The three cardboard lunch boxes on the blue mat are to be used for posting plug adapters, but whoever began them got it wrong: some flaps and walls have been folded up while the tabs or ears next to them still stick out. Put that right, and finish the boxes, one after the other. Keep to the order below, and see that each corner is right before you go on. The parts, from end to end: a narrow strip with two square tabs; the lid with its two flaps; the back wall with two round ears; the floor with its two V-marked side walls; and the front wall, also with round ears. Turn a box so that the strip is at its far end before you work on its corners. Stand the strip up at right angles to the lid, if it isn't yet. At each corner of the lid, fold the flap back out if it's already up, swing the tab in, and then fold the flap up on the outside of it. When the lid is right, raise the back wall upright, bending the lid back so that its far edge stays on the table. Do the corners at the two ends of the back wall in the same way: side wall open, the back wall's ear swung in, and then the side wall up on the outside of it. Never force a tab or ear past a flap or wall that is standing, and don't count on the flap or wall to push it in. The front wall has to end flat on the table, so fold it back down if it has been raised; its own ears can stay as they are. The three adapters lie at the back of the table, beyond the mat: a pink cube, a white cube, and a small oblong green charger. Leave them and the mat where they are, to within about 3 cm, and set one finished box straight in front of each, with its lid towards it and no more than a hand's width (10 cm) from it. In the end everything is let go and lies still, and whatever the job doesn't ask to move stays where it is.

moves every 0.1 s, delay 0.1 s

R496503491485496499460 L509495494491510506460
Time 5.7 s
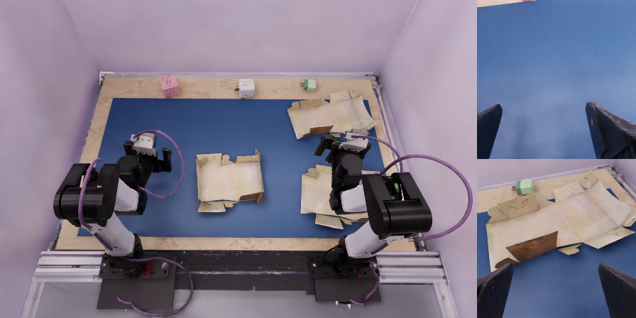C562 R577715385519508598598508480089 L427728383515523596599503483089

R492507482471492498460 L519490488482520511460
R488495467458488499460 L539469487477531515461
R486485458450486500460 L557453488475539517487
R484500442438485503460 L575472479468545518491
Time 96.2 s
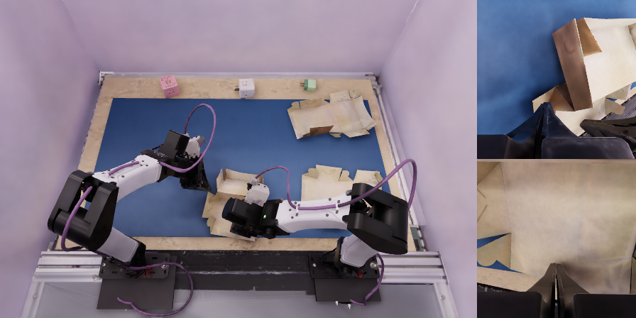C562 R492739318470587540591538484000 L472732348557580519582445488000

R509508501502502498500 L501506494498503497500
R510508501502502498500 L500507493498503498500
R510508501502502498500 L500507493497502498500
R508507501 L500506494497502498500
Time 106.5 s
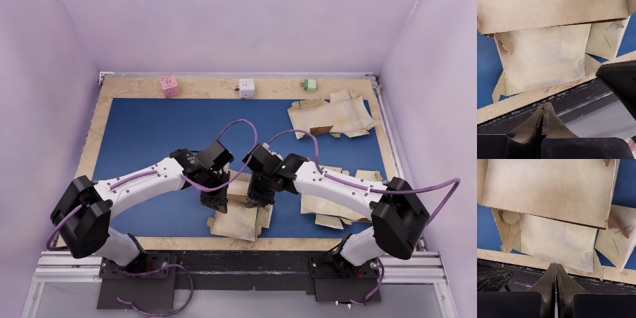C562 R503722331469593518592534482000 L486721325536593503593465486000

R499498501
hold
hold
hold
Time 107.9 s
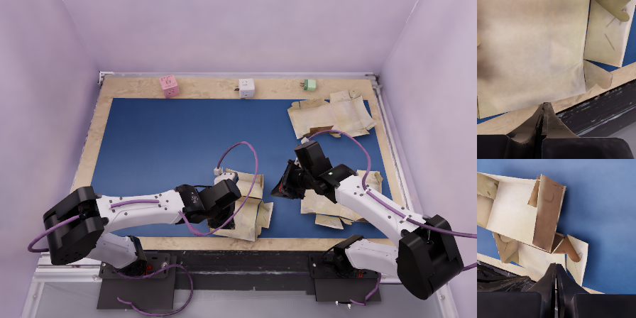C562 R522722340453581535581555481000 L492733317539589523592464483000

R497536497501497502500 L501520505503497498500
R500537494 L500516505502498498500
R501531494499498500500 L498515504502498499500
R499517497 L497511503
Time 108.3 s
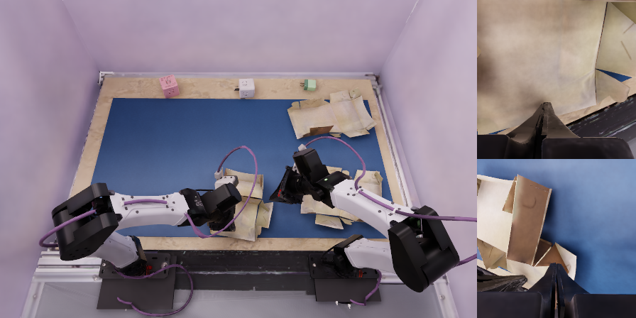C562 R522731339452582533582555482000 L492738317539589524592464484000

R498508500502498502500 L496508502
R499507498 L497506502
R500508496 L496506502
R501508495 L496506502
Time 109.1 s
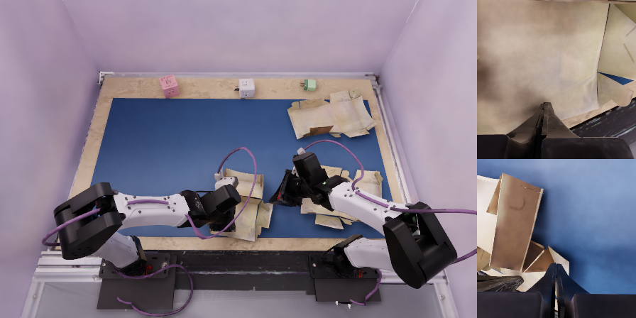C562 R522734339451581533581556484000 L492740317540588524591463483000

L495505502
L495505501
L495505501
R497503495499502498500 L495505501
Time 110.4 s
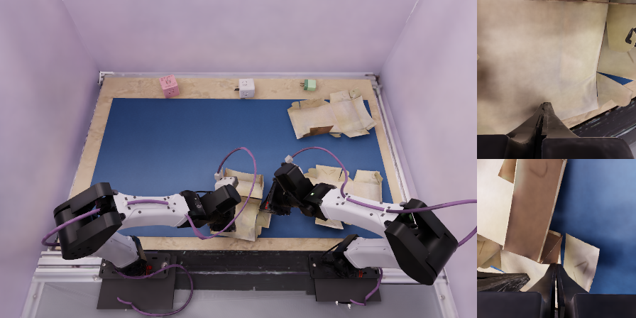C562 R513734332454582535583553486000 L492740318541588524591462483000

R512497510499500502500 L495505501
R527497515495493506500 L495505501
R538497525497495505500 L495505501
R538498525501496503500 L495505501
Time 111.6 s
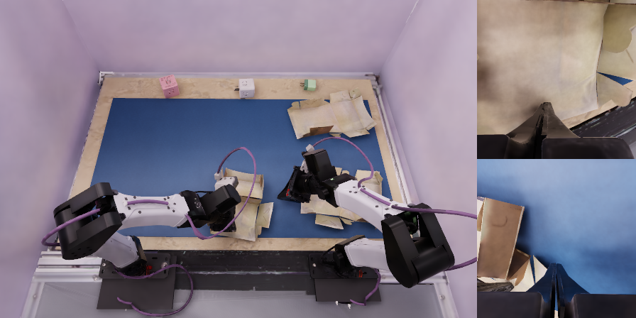C562 R529735343453581536582555484000 L492740318541588525591462484000

R501502495 L495504501
R500501497 L494505501
L494505501
L495505501
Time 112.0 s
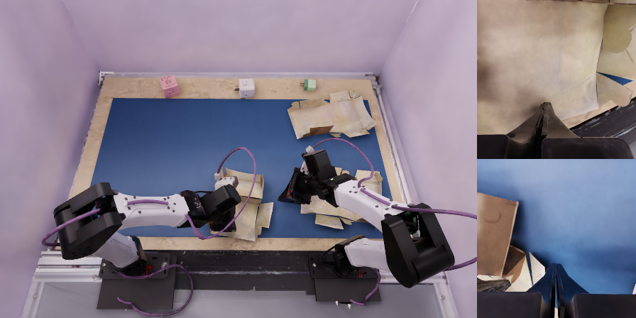C562 R529735341454582533583554483000 L493740318541588525591462484000

L495504501
L494504501
R499498501 L494505501
R499498501 L494505501
R499498501 L494505501
R500498502 L494505501
R500498502 L494505501
R499498502 L494504501
R499498501 L494505501
R499498501 L494505501
R500499502 L494505501
R499498501 L494505501
R499498502 L494504501
R499498501 L494505501
R500498502 L494505501
R504505493498501495500 L494505501
R508512485494502490500 L494505501
R503513479493502488500 L494505501
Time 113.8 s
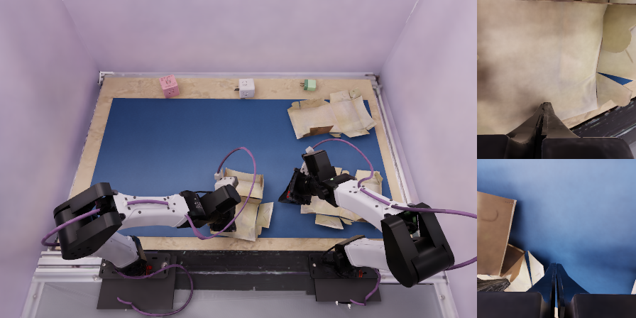C562 R530736340454583532583552482000 L493740318541588525591462484000

R497512476493502488500 L494505501
R484506477496501493500 L494505501
R475501481499501497500 L494505501
R471495490502502502500 L494505501
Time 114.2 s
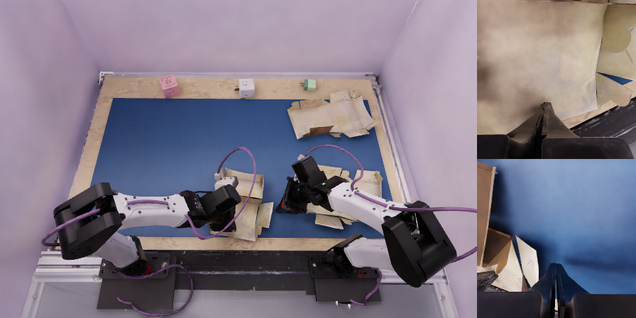C562 R526739332460588524588545482000 L493740318541588525591462484000

R470491498504503506500 L494505501
R473487508506505509500 L494505501
R474485512506505510500 L494505501
R478487512506504508500 L494505501
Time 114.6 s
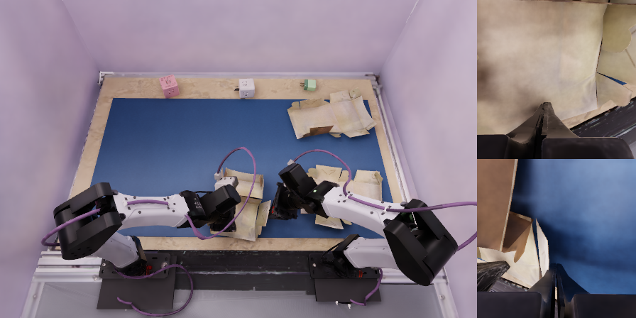C562 R518737328456587523586548483000 L493740318541588525591462484000

R481488510506503507500 L494505501
R486491508505502505500 L494505501
R491493508505502503500 L494505501
R494495508504503502500 L494505501
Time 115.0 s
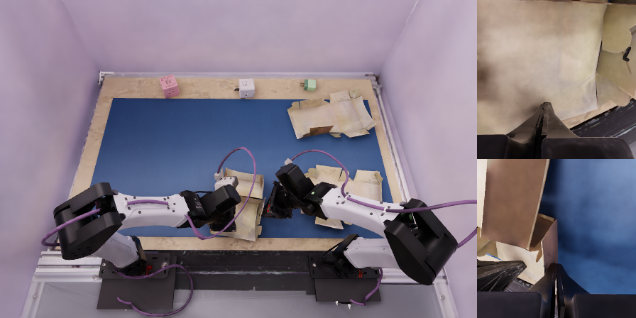C562 R514735328452584526583553483000 L493740318541588525591462484000

R496496507504502501500 L494505501
R496496507504502501500 L494505501
R497496508504502501500 L494505501
R497497507504501501500 L494505501
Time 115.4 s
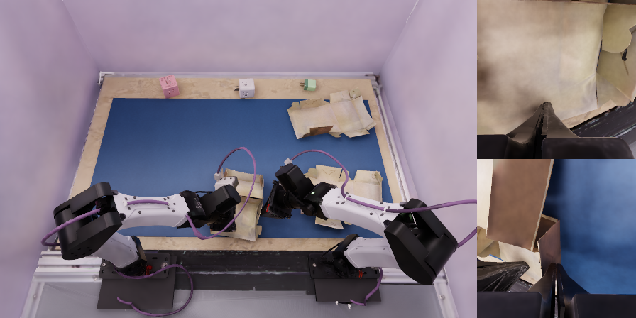C562 R513735329451583527582554483000 L493740318541588525591462484000

R498497505503501501500 L494505501
R499498503 L494505501
L494505501
L494505501
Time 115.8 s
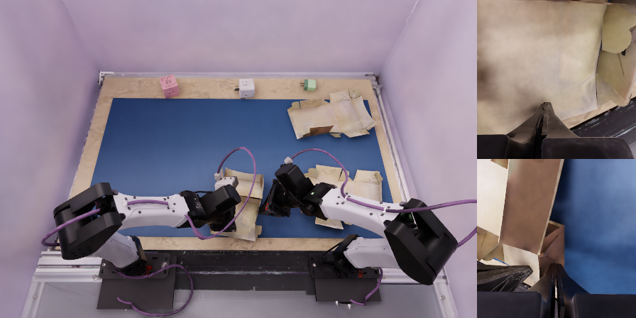C562 R512734330451582530582555484000 L493740318541588525591462484000

L494505501
L494505501
L494505501
L494505501
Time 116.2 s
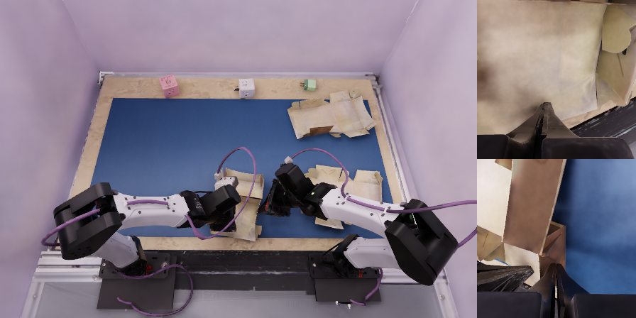C562 R512734331451582530582555484000 L493740318541588525591462484000

L494505501
L494505501
R511497493497499497500 L487498497498499505500
R521493486494499495500 L480491494497499509500
R521478488495500496500 L482473495497499508500
R518467493497500497500 L488455497498499506500
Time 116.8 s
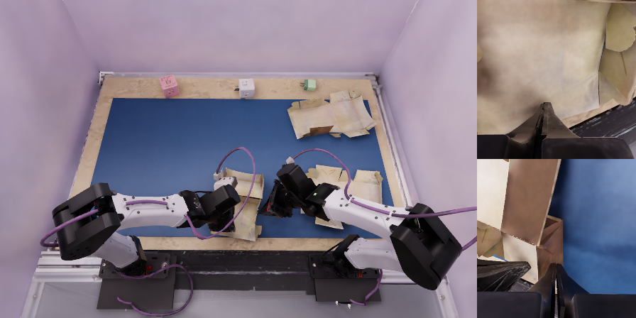C562 R514732329452582530582554483000 L491739317538589524592464485000

R515467493496500496500 L498444501
R516475489493499494500 L500443502501500499500
R529480490494493486500 L485458508507499507500
R541479494497488480500 L471470515513499515500
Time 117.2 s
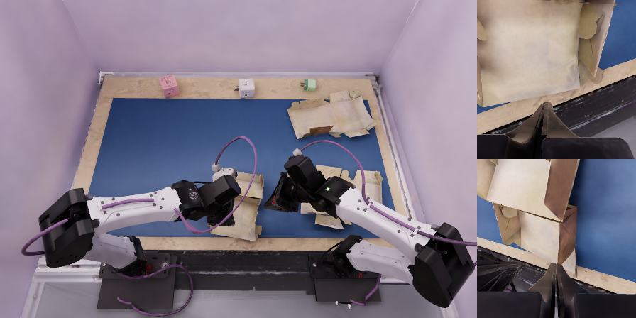C562 R516720330451581532581556484000 L491726318538589525592464485000

R560474508500486477500 L463480521518499520500
R574474518500486475500 L460484524520500521500
R588485523496486473500 L465489519517501518537
R591493523492483473500 L473492513513502515537
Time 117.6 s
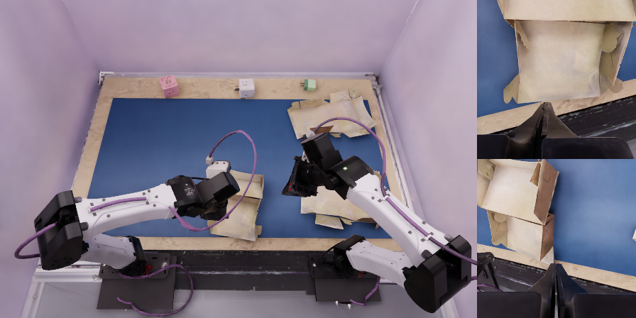C562 R532708338465587535591541490000 L482721324523590538597482485003

R585502518488483478500 L484492508509502509530
R577503516486485483500 L490492504506503506500
R558504510488488490500 L494493502504503503500
R541503507489490494500 L496493500503503503500
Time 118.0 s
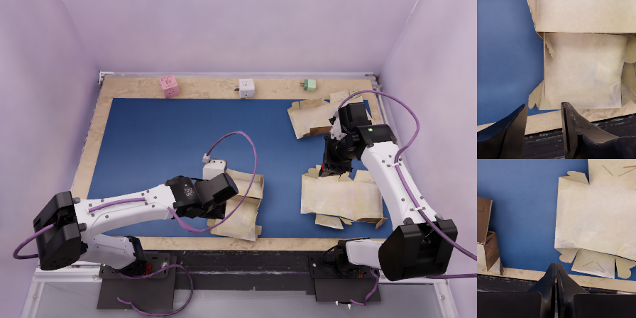C562 R558705350483594528598520492000 L478721326515588545598491485036

R522503498492491498500 L497493500502503502500
R510502494493493500500 L497493499502503502500
R503503491494495501500 L498493500
R501502491495497501500 L499493500
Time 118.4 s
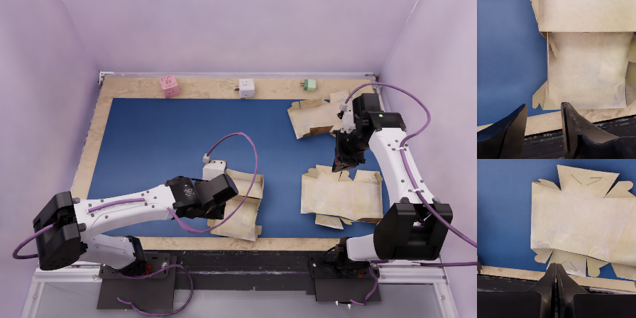C562 R566706352486596524599515497000 L477721326514588545598493483037

R500502493495498502500 L501494501
R500502493495499502500 L502496501
R500502494496500502500 L502498501
R500502496497500502500
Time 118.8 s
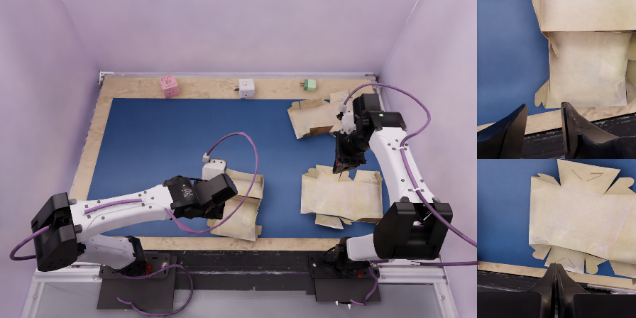C562 R566706351485597521599515499000 L477719326514587546598494482037

R499501498
hold
hold
hold
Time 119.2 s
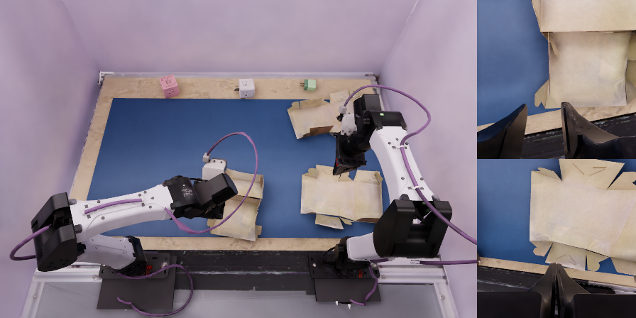C562 R566706350484597518599517499000 L477719326514587546598494481037

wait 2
L507505504501500497500
L512510508502500495500
L512522510502500496500
L508535510
L500545507498500502500
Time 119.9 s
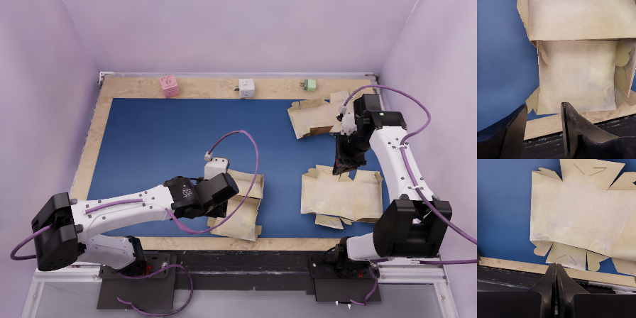C562 R566706350484597518599517499000 L480720328518585548598490481037

L496545507498499503500
L497535506498499502500
L498529503
L498520501
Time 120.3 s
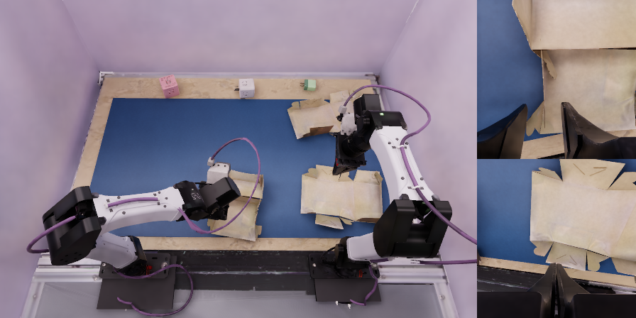C562 R566706350484597518599517499000 L479731330515587548598493481037

L497515500
L496512499
L495512499
L494512498497500502500
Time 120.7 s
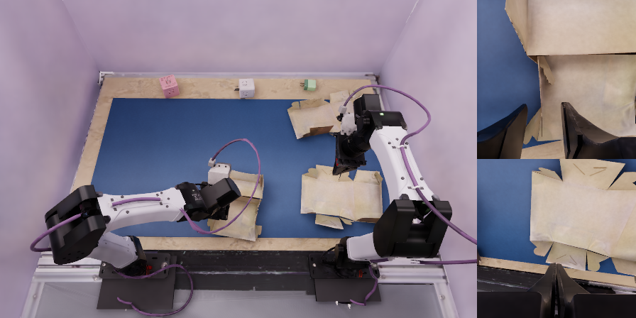C562 R566706350484597518599517499000 L480732330516586549598492481037

L495511497497500502500
L498507497
L500503497
hold
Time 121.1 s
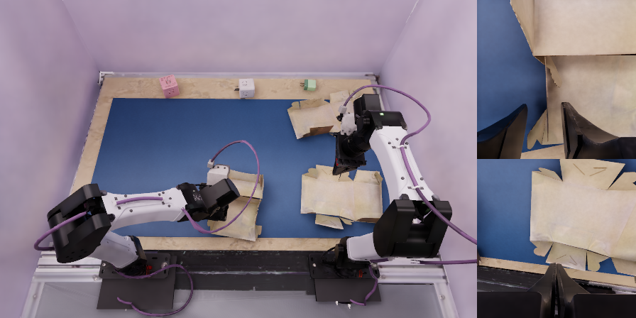C562 R566706350484597518599517499000 L478735330514587547598494482037

hold
hold
L499500500500500500463
L499500500500500500463
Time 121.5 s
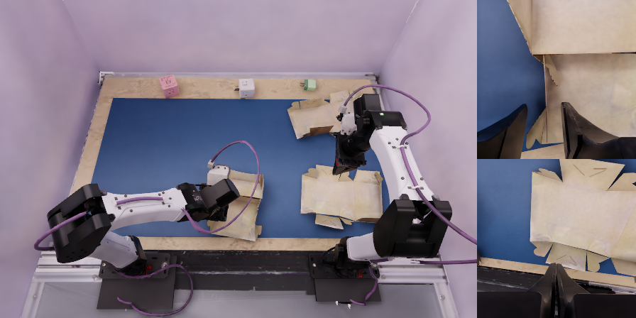C562 R566706350484597519599517499000 L479735330515587546598493481030

L499500500500500500477
hold
hold
hold
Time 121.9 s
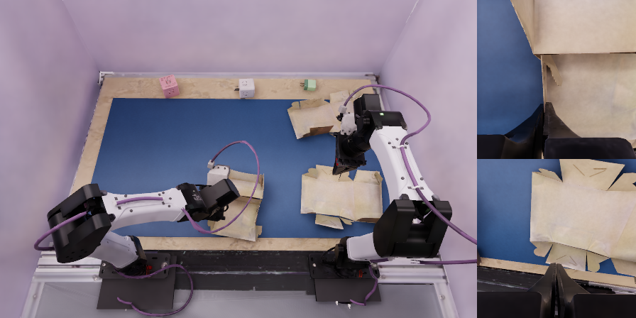C562 R566706350484597519599517499000 L479735330515587546598493481001

L492498509500503500499
L485496518500506499499
L472496532500505499499
L464495540501503499499
L465493549502503499499
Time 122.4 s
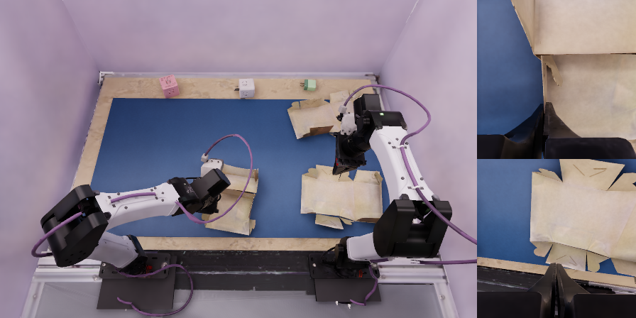C562 R566706350484597519599517499000 L472735336515588545598493482001

L469491555503503499499
L470491555503504498499
L470491556503504498499
L468491556504504498499
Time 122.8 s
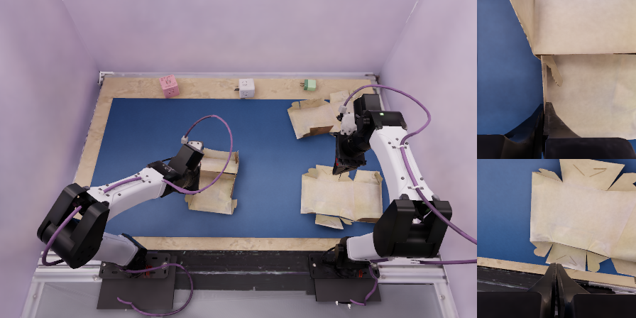C562 R566706350484597519599517499000 L457735351512588545599493487001

L466491557504503498499
L466492556504503499499
L465493556503503499499
L465495553501502499499
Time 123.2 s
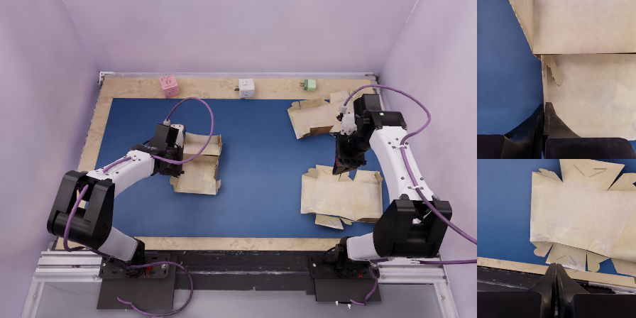C562 R566706350484597519599517499000 L443735367510588546599493491001

L463496549499502499499
L462497548499501499499
L463498546
L463498547499501498499
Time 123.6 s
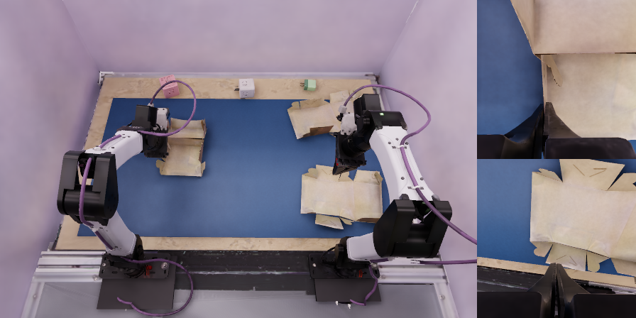C562 R566706350484597519599517499000 L429735382509589546600493495001

L462499547499500499499
L464499546500500499499
L466499544500500499499
L475500535500500499499
